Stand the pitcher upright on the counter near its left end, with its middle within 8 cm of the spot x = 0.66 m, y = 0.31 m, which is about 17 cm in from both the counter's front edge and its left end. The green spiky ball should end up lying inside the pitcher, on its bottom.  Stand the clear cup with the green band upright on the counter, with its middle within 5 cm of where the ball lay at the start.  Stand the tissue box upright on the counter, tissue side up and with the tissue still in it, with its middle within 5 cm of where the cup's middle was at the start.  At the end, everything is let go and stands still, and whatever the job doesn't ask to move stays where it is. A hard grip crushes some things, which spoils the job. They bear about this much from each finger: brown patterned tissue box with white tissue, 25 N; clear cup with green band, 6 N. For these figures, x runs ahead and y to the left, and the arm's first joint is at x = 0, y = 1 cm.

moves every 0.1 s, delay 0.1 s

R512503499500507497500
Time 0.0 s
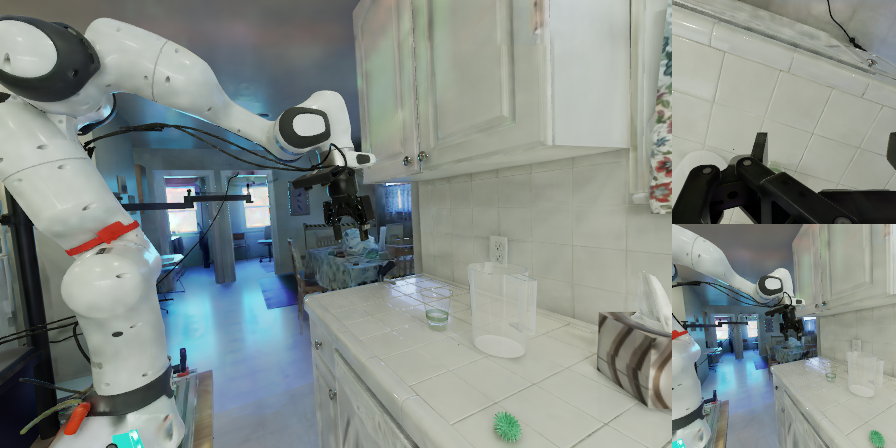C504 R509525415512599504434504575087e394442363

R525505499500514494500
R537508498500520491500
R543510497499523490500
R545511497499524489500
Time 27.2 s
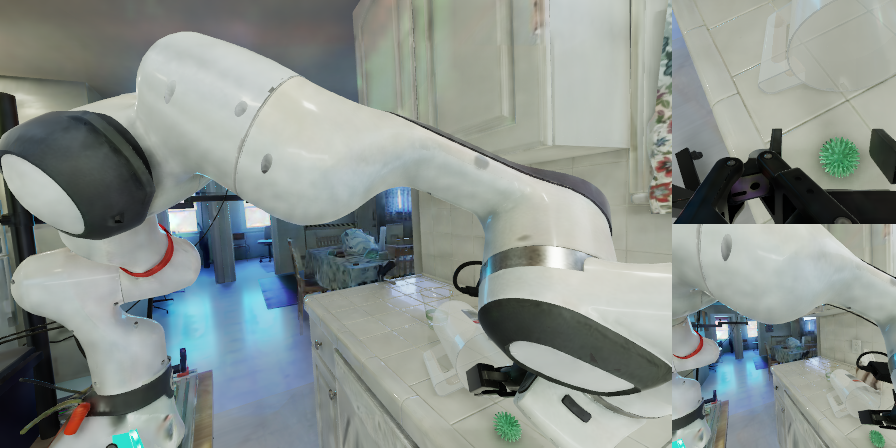C504 R560578349496568573599513494067e455483321

R510512481499501492500
R509510484500501493500
R508508486500501494500
R507507488500501495500
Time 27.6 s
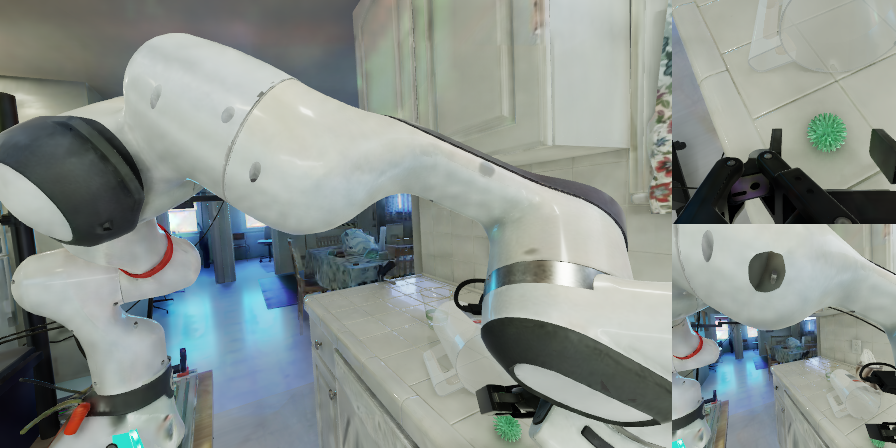C504 R562580345500569572600506495067e454484320

R507507489500501495500
R507508489500501495500
R507508489500501495500
R507507491500501496500
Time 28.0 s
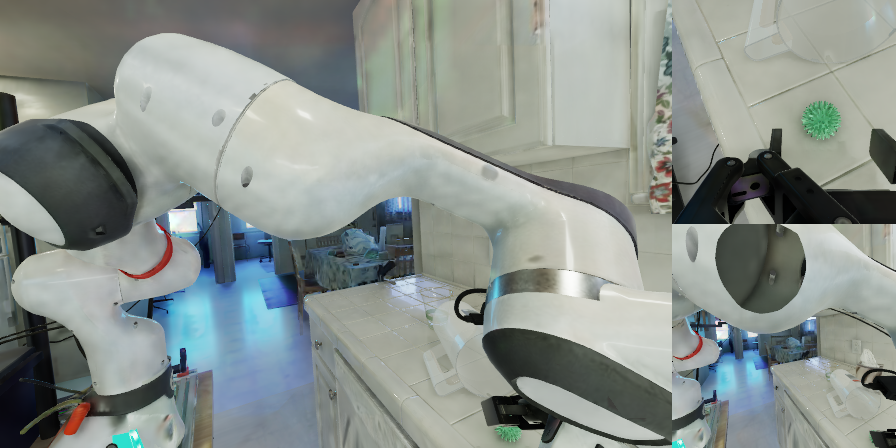C504 R562581342502569572600503495067e454484319

R506506494500502497500
R506504496
R505504498
R504503498
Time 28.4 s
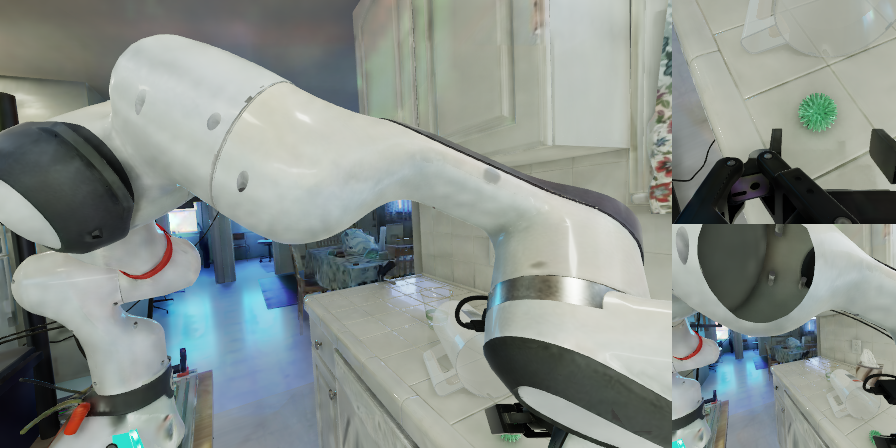C504 R563581341503570572600501495067e454485318

R504503498
R503503499
R502502500
hold
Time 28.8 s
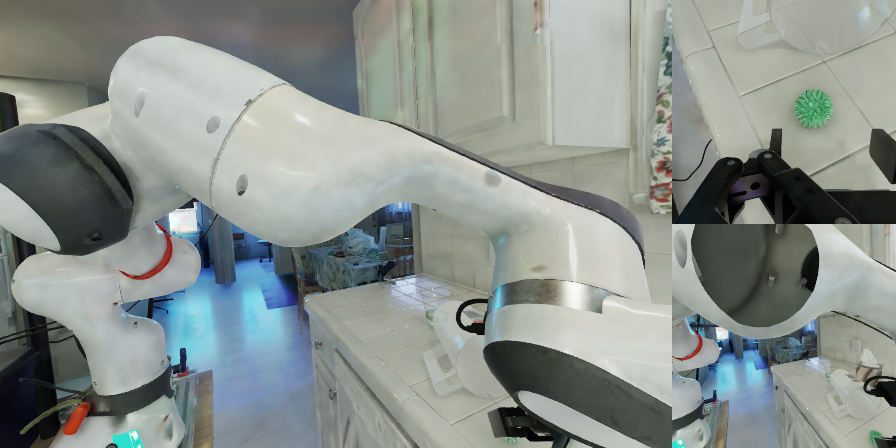C504 R564582340504570571600500494067e454485318

hold
hold
hold
hold
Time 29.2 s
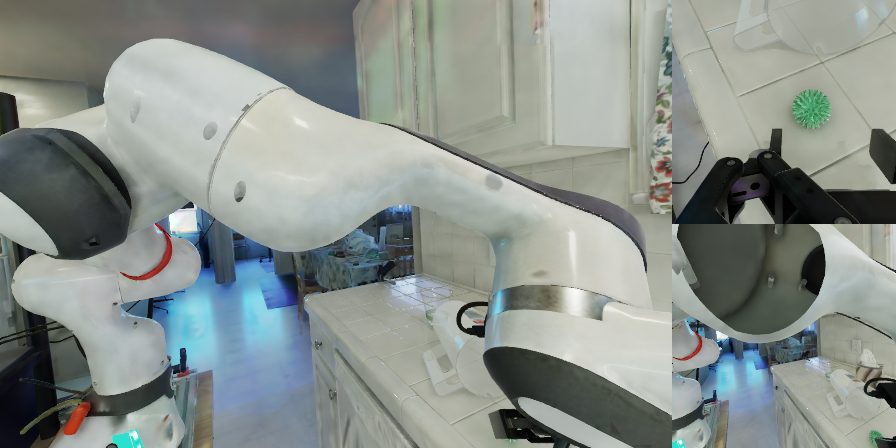C504 R564582340505569572600500493067e454486318

hold
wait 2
R499509512
R500518523
R500526533
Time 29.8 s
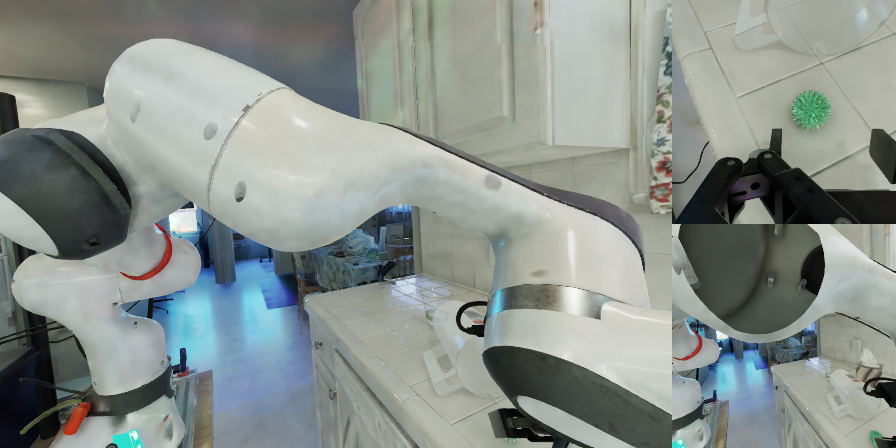C504 R564583342505569572600500493067e454486318

R500531538
R500527532
R500520524
R500512513
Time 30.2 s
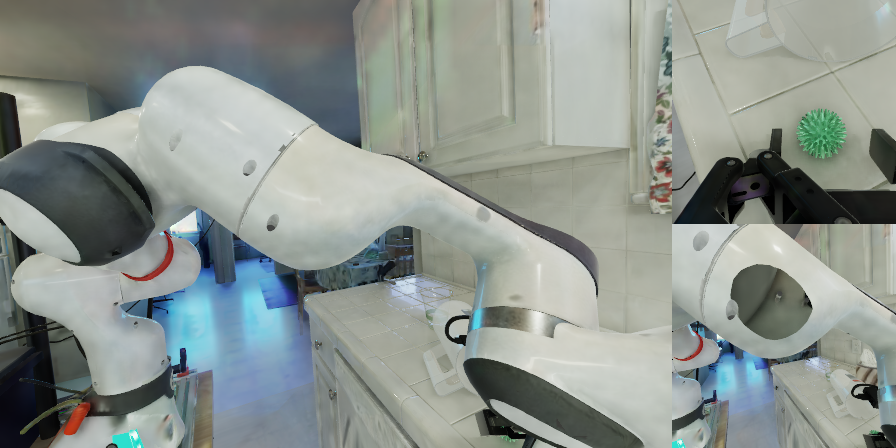C504 R564592352504569572600500494067e456487319

R500506506
R500502503500500500460
R500501502500500500460
R500501502500500500460
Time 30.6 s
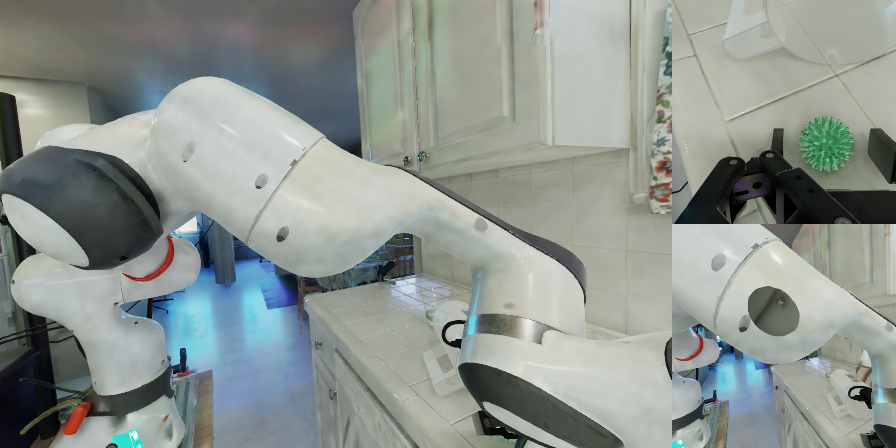C504 R564593353504569572600500494056e457488319

R500501502500500500460
R500501502500500500460
R500501502500500500462
R500501502500500500466
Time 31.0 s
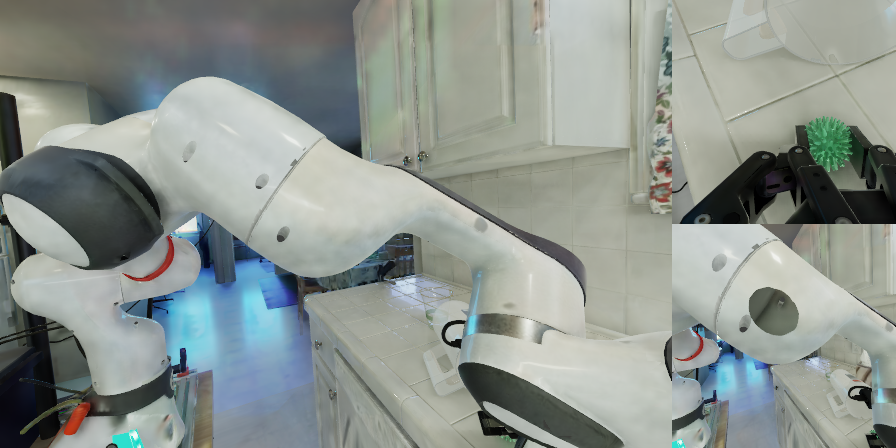C504 R564593353504569572600500494032e457488319

R500501501500500500468
R500501501500500501468
R500501501500500501469
hold
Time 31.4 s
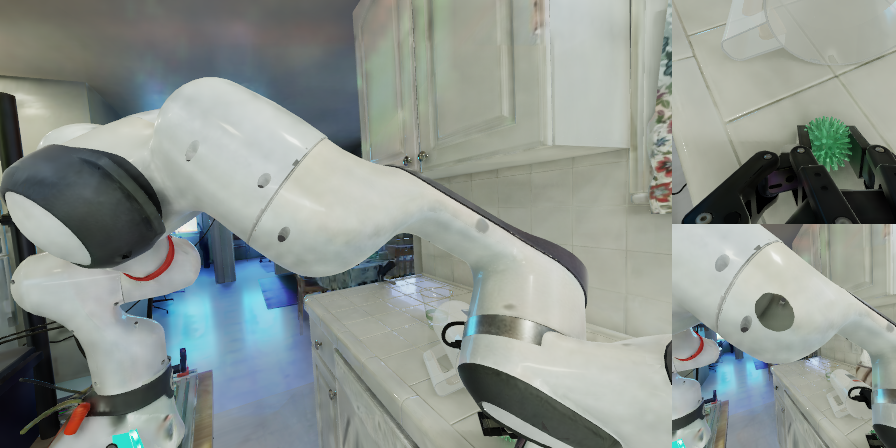C504 R564593353505569572600500494031e457488320

hold
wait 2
R501491502
R502481503
R506481508
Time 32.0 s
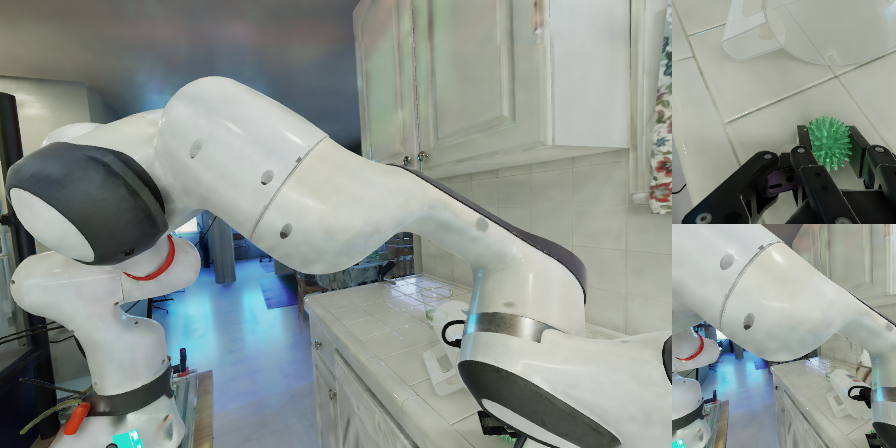C504 R565593354504569572600500494031e458487320

R508482510
R509485509
R509488507
R508489504
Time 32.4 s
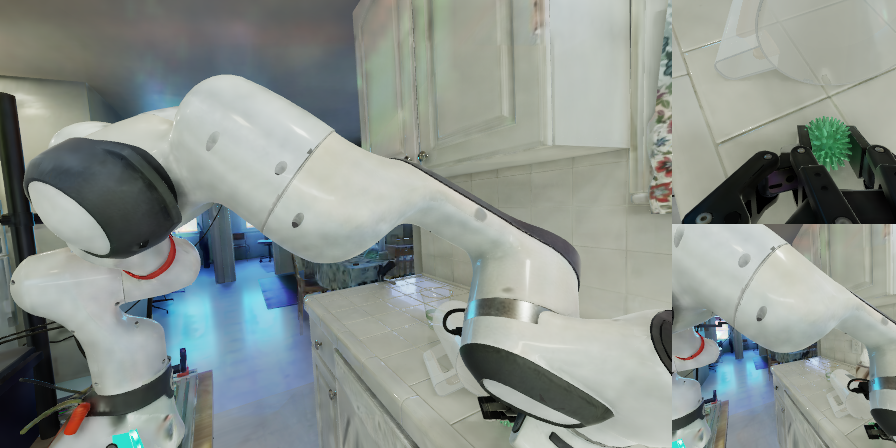C504 R567590358504569572600499495031e459487322

R508490502
R508491502
R508492502
R507493501
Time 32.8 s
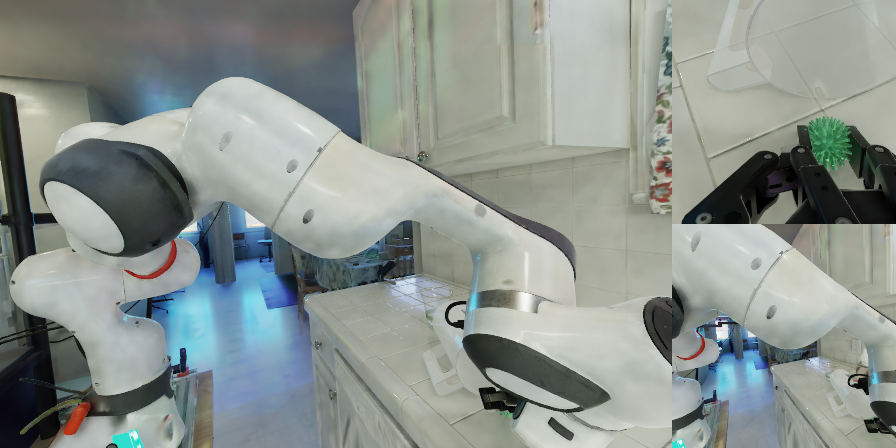C504 R569589361504569572600499496031e460487324

R506494498
R505494496
R504495495
R503495494
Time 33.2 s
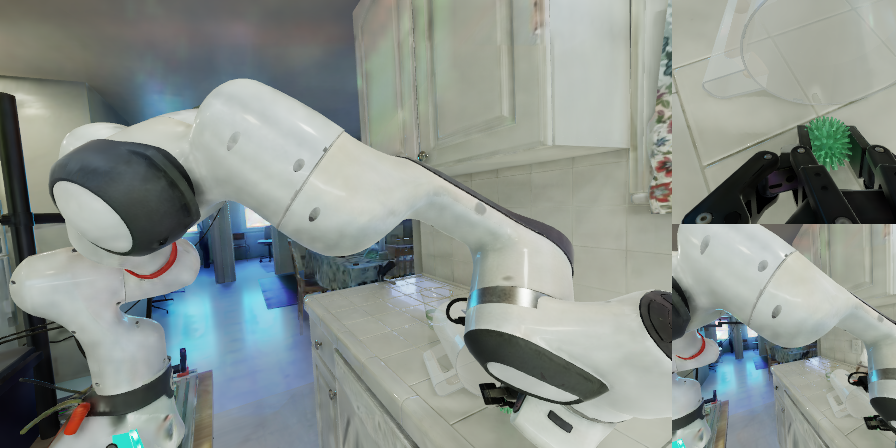C504 R569589362504570572600499496031e460487324

R503495495
R502495496
R501496497
R500498498
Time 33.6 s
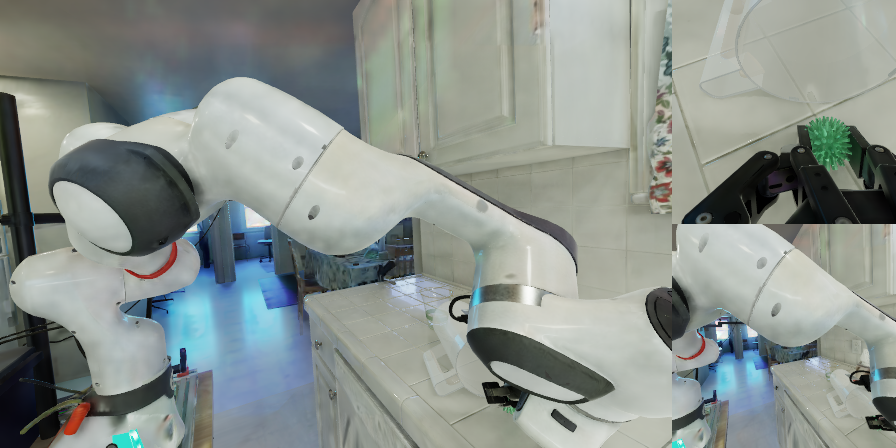C504 R570588361504570572600500494031e460487324

hold
hold
hold
hold
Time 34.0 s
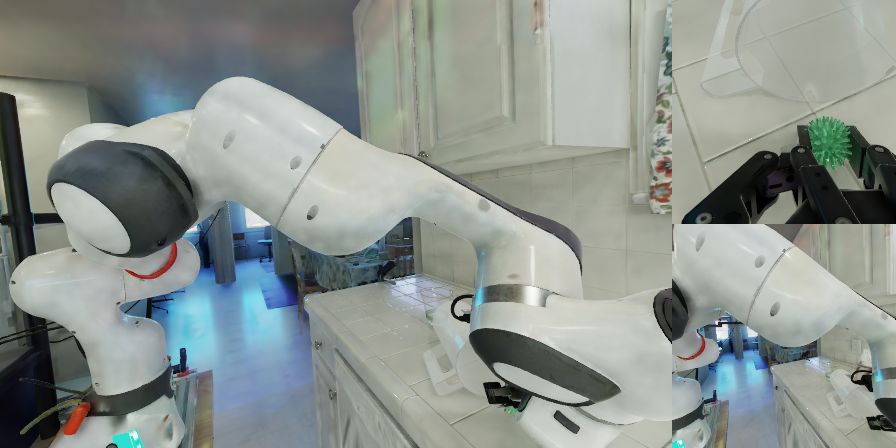C504 R570588360504569572600501494031e460487324

R500499502
R501498502
R500499501
hold
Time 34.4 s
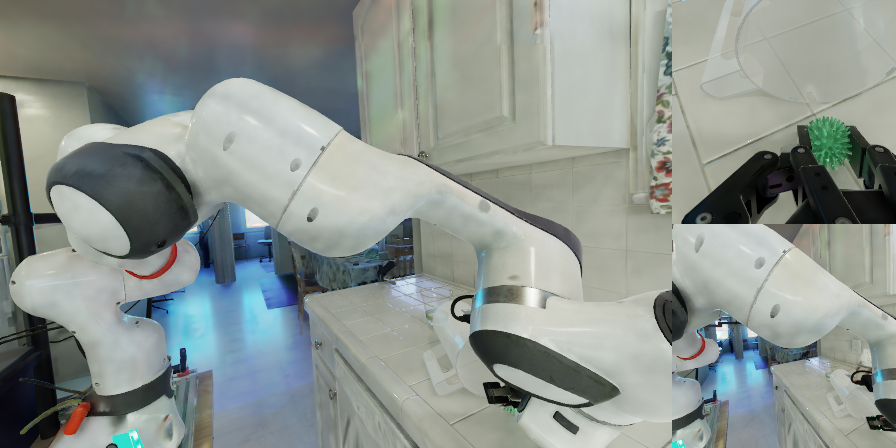C504 R570588361504569572600501494031e460487324

hold
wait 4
R499502514499503500490
R499504529499505500490
R500505540499506500490
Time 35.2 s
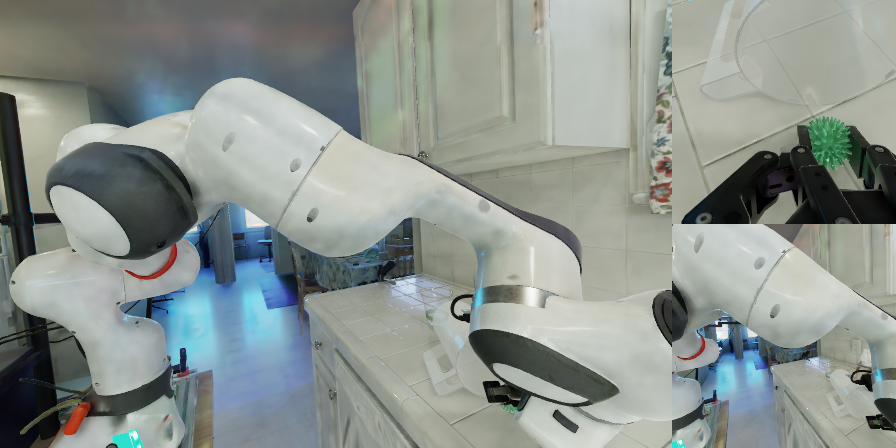C504 R571588363505568573600500493031e461487324

R498506543499505500490
R497505532498504500490
R497504525497503500490
R498502519497503501490
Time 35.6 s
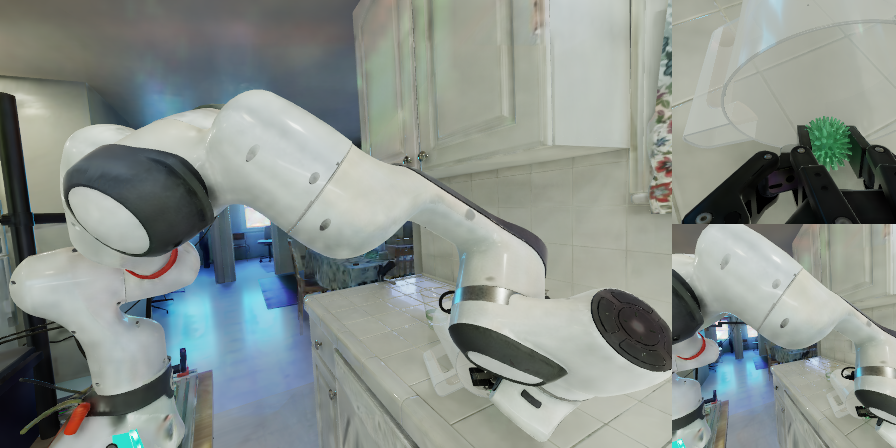C504 R571590375507567574600500491031e462487326

R498501516497503501490
R498501514497503501490
R498500510497503500490
R498501508497502500490
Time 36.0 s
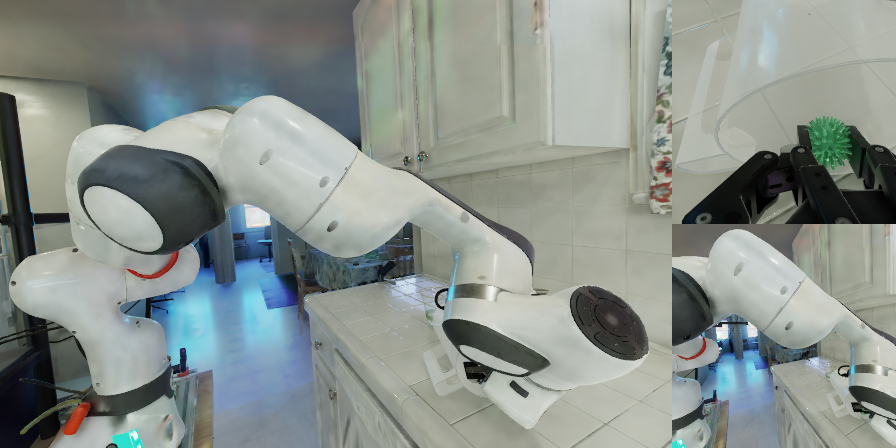C504 R572591379507567574600500490031e463487327

R497501507497502500490
R498502508497502500490
R498502508497503500490
R498502508497503500490
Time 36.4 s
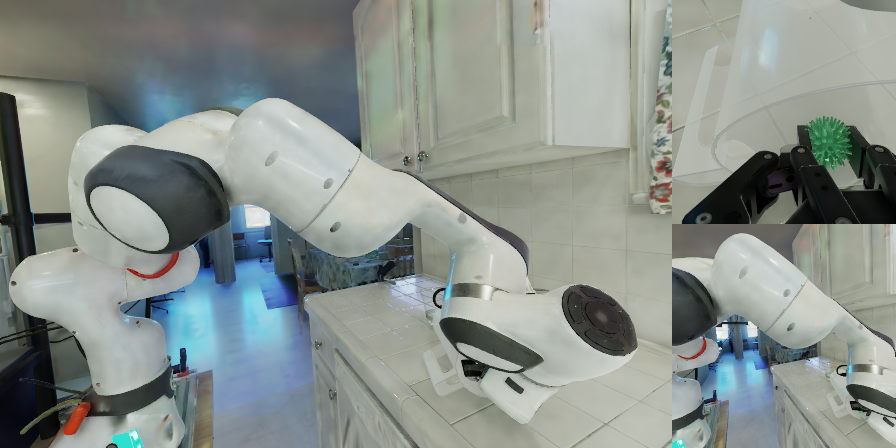C504 R572591381507567574600500490031e463487328

R498502507497502501490
R497501504497502501515
R498500502497502501515
R498500500497502500515
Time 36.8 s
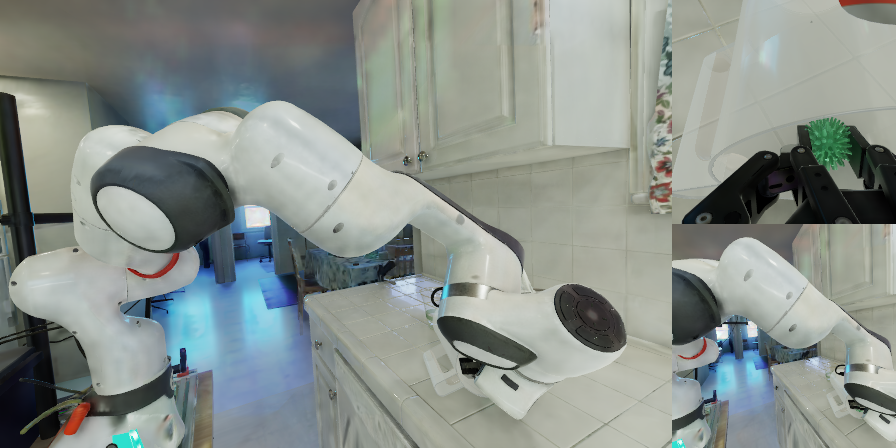C504 R572592383507567574600500490036e464487329

R498500499497502500510
R498500499497502500500
R498500499497502500500
R497500499497502500500
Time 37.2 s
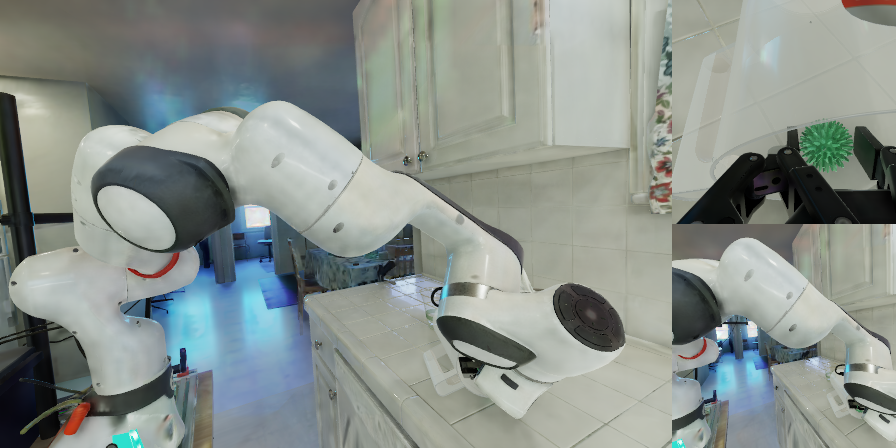C504 R572591383508567573599500489046e463486329

R497501499497501501500
R497501499
R498501499
hold
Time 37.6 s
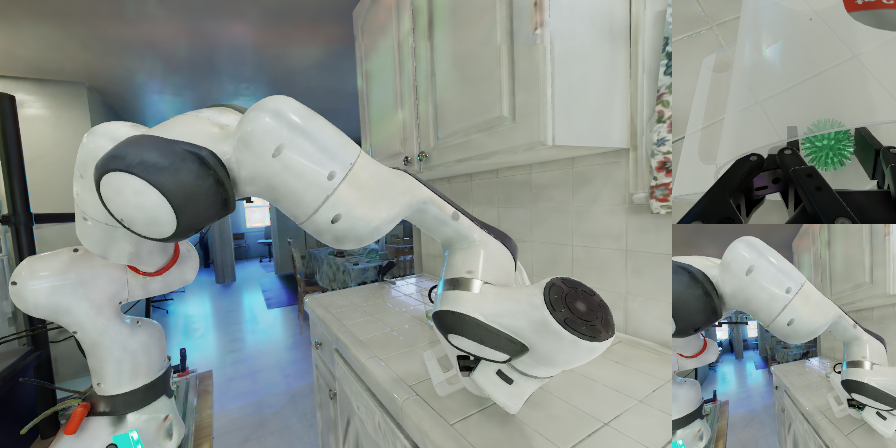C504 R571591383508570571599500488046e463484330

hold
hold
hold
hold
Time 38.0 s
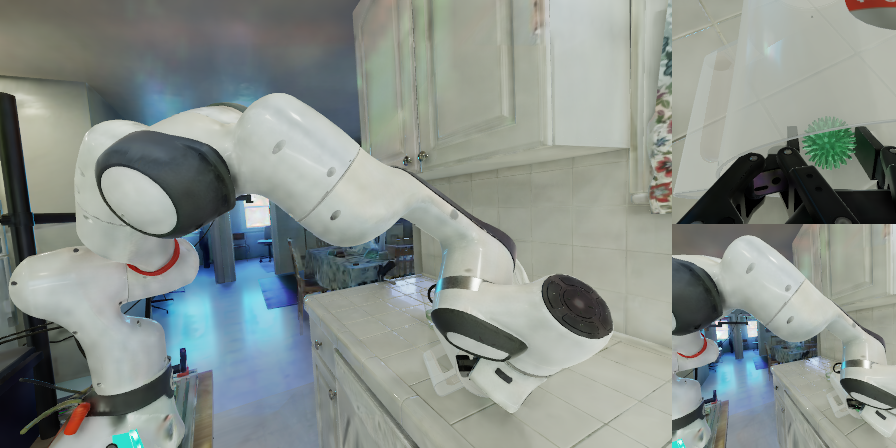C504 R571592383508570571599501488046e463483330

hold
R500492490
R499485479
R497475467
R495467458
R490461461502499503500
R486459468503499507500
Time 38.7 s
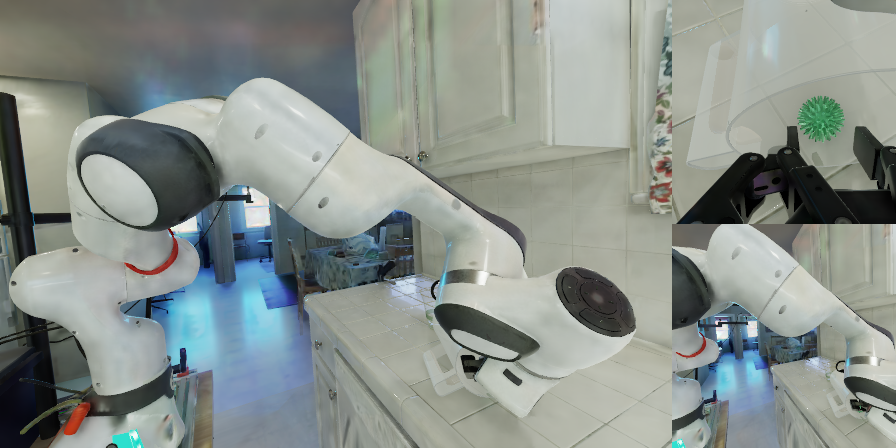C504 R570585373509570571599501487046e460481329

R478462484505499514500
R473466497505500520500
R470470505506500523500
R469472508506500525500
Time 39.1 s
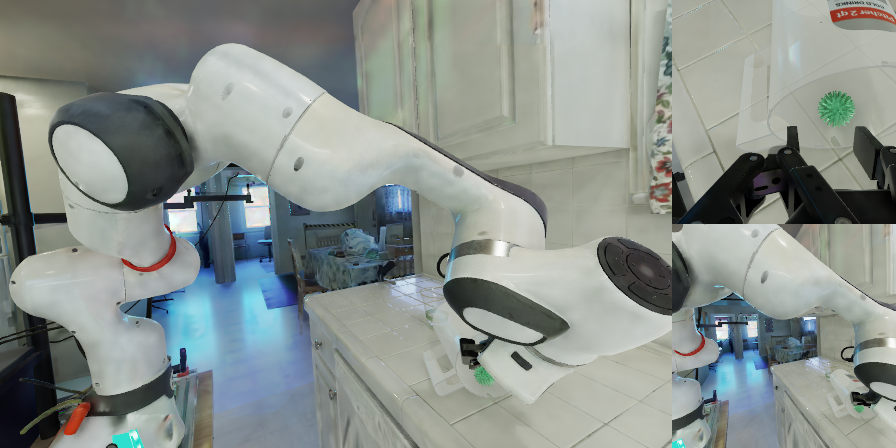C504 R563575370498567574598518487046e457477329

R479480505505500518500
R489488501503500511500
R497493499502500505500
R499496498
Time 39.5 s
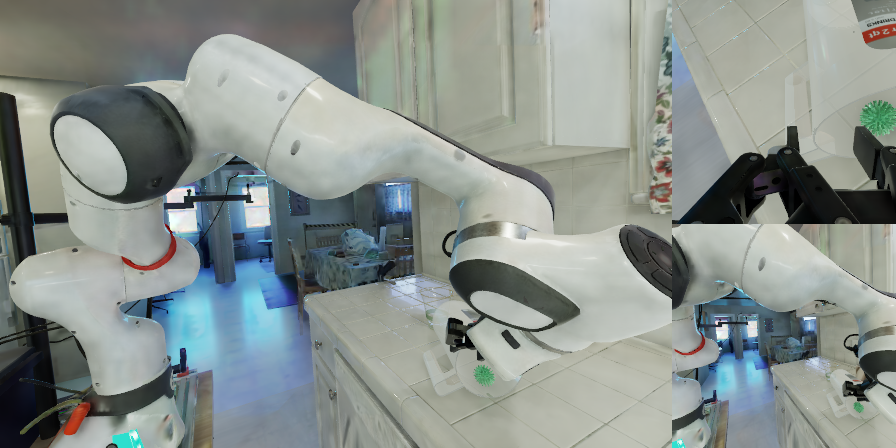C504 R557572372489564576594532487046e456476330

R500496498
R501496498
R501497498
R502498499
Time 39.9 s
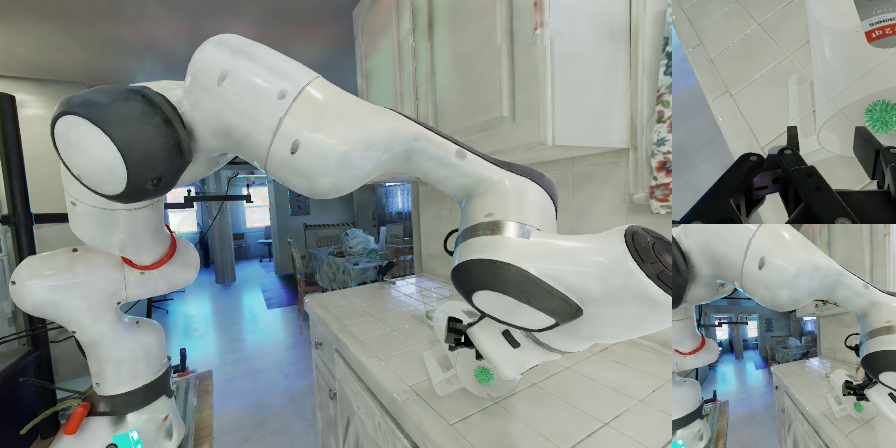C504 R557571371488563577593533487046e457476330

hold
hold
R501502500
R501502500
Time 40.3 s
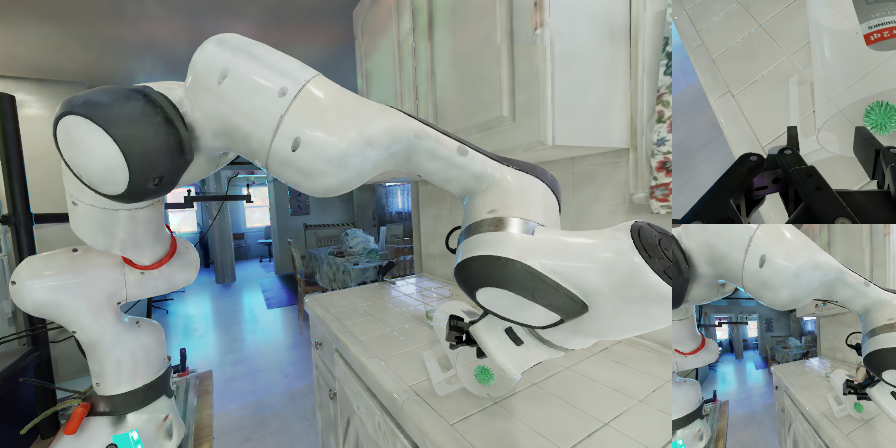C504 R557570371487563577593534488046e457476330

R501502500
hold
hold
hold
hold
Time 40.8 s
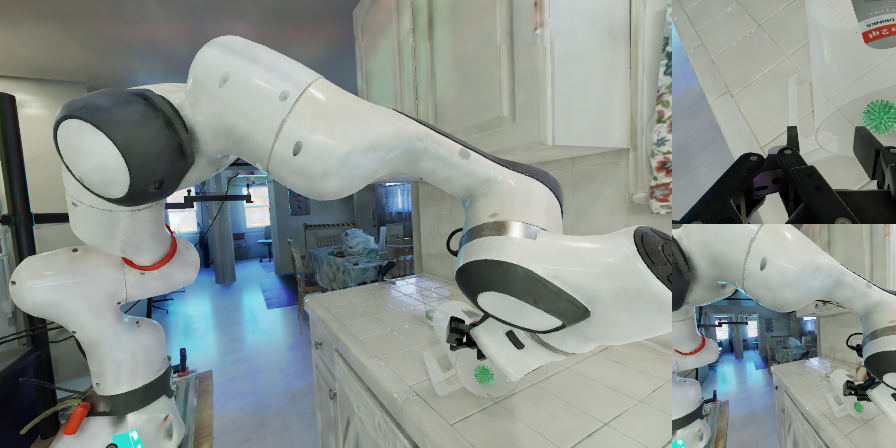C504 R557571371488562577593534488046e457477330

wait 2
R498506510
R496513518500499501500
R495518524
R495522527
R495520522
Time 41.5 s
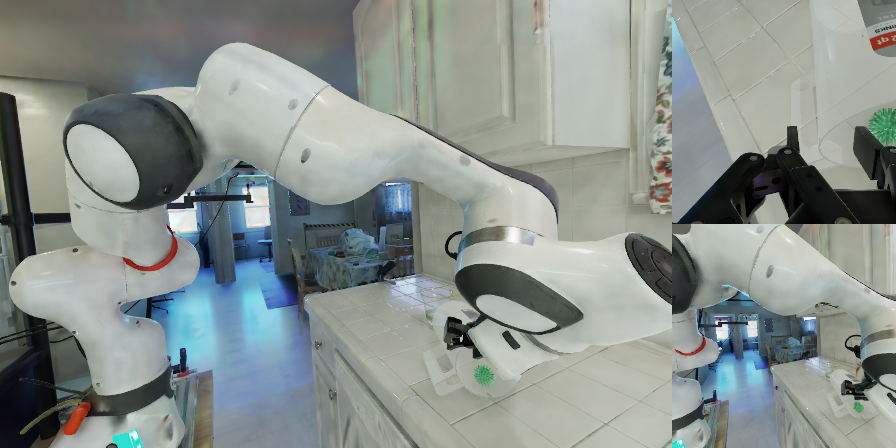C504 R557574377485561577593535490046e459478331

R496517516
R496511508
R497508503
R497506501498501499460
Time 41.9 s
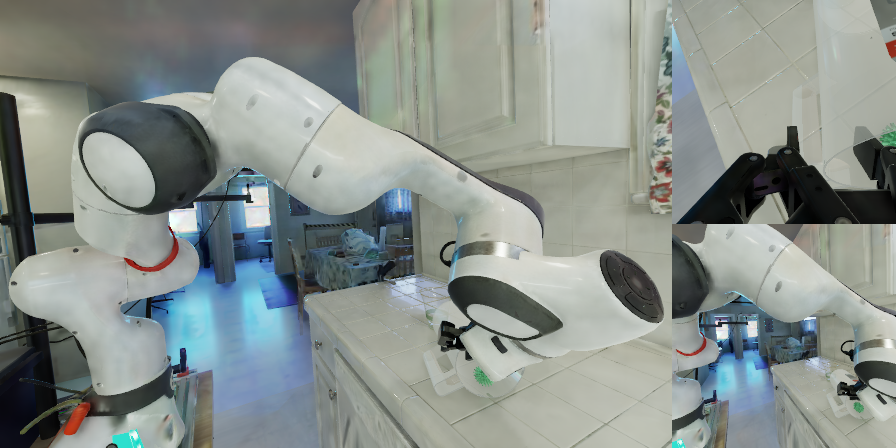C504 R556577381485561578593536490046e460478332

R498505500498501499460
R498505500498501499460
R498505500498501499465
R498505500498501499474
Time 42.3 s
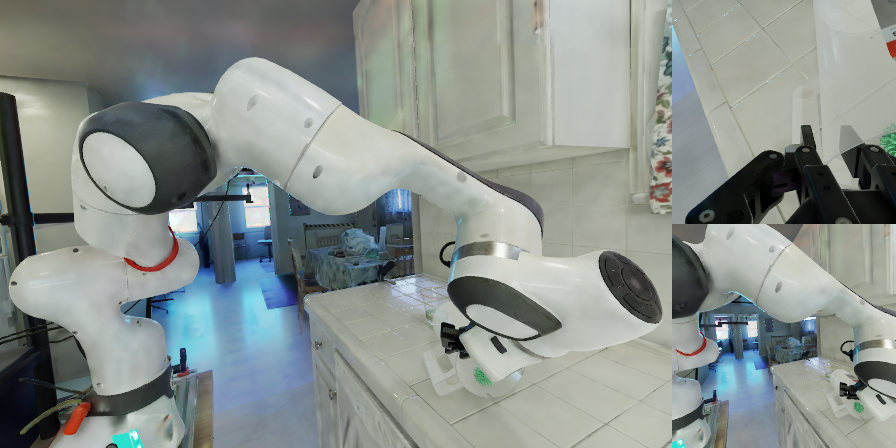C504 R556577381485561578593536490017e460478332

R497504500498501499483
R497503500498500499492
R497503499498500499494
R497503499498500499494
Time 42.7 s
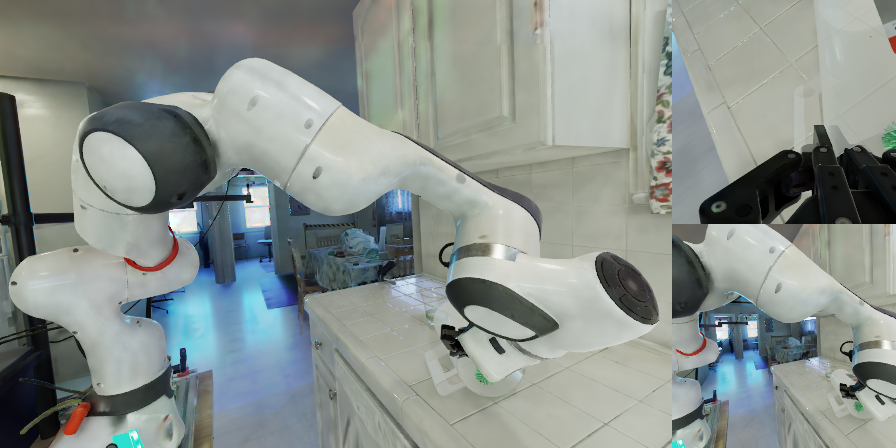C504 R556577381485561578593536490006e460478332

R497503499498500499494
R498503499
R498503498
R498504498
